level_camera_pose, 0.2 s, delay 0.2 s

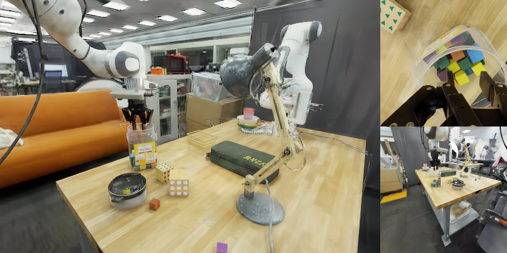R -223 254 789, 0 100 0, -98 0 21, 38. Camera 440, 0 29 96, 100 -1 0
R444564447500600500402500521038

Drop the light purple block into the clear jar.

R444559447500600500402500521038
